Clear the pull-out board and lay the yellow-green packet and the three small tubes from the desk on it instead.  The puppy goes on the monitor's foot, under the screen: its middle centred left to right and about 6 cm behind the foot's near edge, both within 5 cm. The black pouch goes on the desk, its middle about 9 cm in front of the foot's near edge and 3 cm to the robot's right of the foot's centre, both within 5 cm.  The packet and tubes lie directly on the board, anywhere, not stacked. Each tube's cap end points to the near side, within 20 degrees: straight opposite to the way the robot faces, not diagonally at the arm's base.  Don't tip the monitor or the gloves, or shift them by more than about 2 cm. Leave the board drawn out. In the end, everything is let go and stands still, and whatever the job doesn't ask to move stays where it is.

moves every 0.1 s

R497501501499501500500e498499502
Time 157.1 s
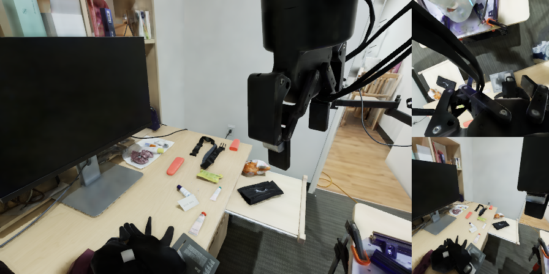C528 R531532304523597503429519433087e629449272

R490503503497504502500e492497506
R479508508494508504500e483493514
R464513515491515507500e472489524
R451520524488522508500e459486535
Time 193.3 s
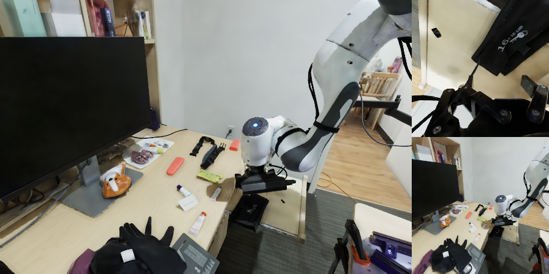C528 R555638406522592532403524497087e600482361

R498479466498478479500
R499482468499478479500
R499485469500478479500
R499488470502478479500
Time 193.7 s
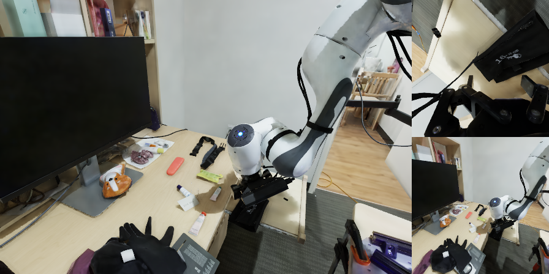C528 R552636397532588536412542476087e592480357

R498491471503478480500
R497494473504478480500
R496497475505477481500
R495502477507476482500
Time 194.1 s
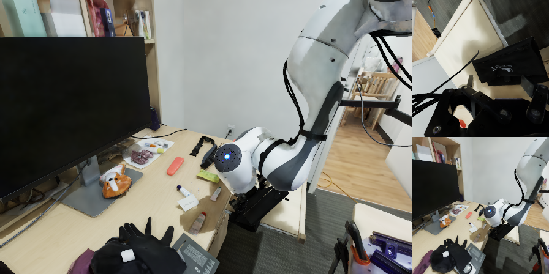C528 R550635388540580546429558460087e583480354

R494508478507476482500
R494513478508476483500
R493517480509477483500
R492519480510477484500
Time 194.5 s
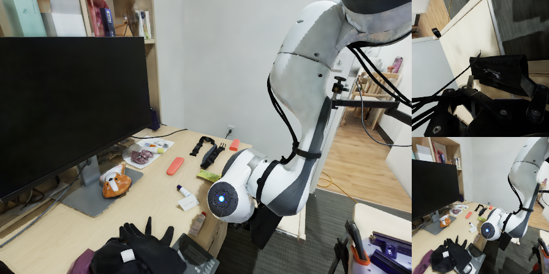C528 R548639381541569560451572451087e572486352

R491519481511477485500
R492514489509483491500
R491513491509484493500
R490512494509486494500
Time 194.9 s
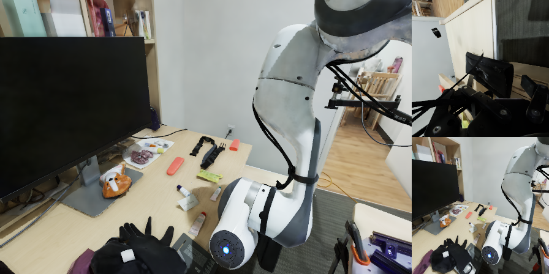C528 R547644375536559572470581449087e562493350

R491511494509486495500
R491509495507490497500
R491508495507491498500
R491507497506492499500
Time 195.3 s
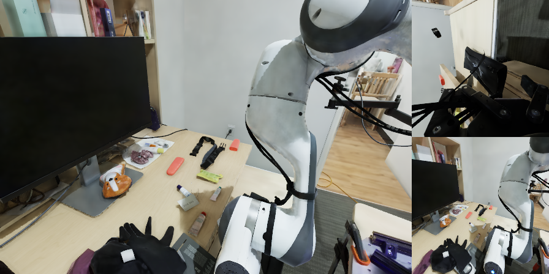C528 R546646372532553579481585451087e556498347

R491507497506492500500
R492507496506492500500
R492507495507492500500
R491507495507491500500
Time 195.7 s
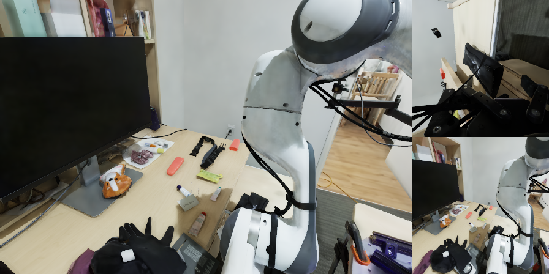C528 R545648371528549583487587453087e553502346

R492506496505493501500
R492504498504495502500
R493502500503498503500
R494500502503499503500
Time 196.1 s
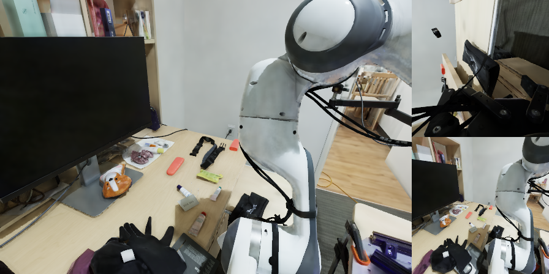C528 R545649370526546585491589455087e551504344

R495500502502499504500
R495500501502499503500
R496501500502499503500
R498501499
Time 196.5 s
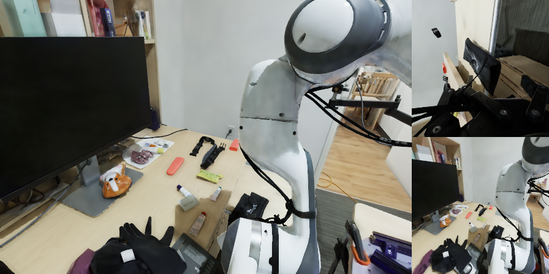C528 R544649371524545586489589456087e551505344

R498501498
R499500498
hold
hold
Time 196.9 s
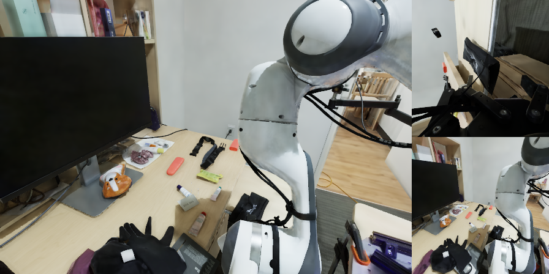C528 R543649370523545586488589457087e551506344

hold
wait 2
R501502516499498500500
R501505530499495500500
R502506537499495499500
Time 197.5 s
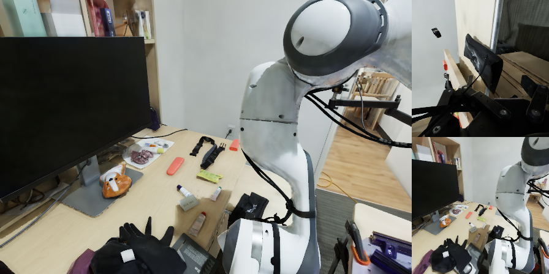C528 R542649374520544588489590458087e551506345

R507511538498497499500
R507516535497498498500
R505516526496499498500
R503515518496499498500
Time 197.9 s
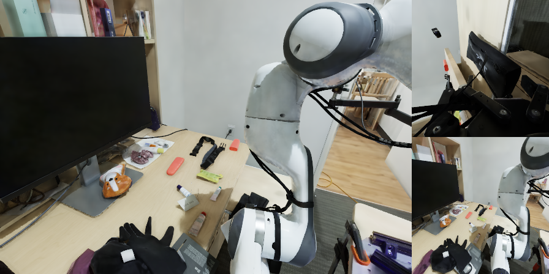C528 R544651385518543588489590459087e554507348

R502513509496499498500
R500510505496499498500
R500509502496499498460
R500507502496499498460
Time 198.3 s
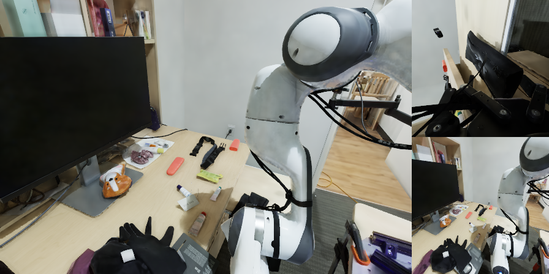C528 R545652386518543588489590458080e554508349

R500507502496499498460
R501507502496499497460
R501507501496499497460
R501506501496499498460
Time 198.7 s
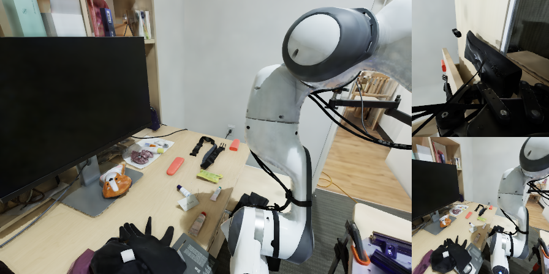C528 R545653386518544588490590458044e555508349

R501505501497500498460
R501504500498500499460
R500505499497500500460
R500504498498500500460
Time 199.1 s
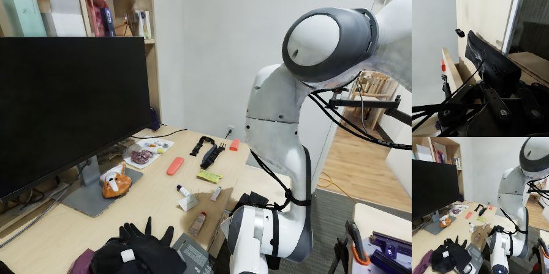C528 R545653387519544588491590457040e555508349

R500504497
R500504497
R500504497
R500504497
R500498498
R500491499
R501477502
R503463504
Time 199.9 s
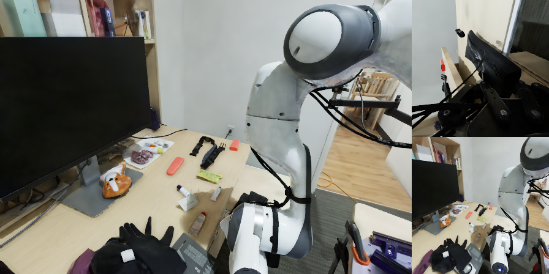C528 R544652388518545587491589456039e556505349

R504443507
R506426508
R507413506501501500464
R508429501501501500469
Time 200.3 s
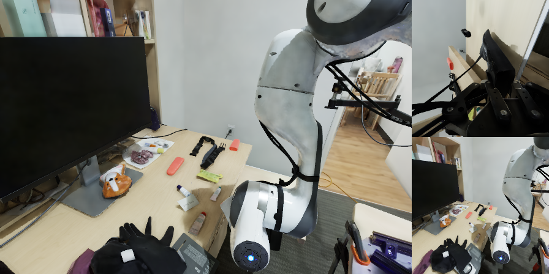C528 R543638391518547586490588454024e561492347

R509426499502501499475
R510444497503501499478
R510458497504501499478
R509471497504501499478
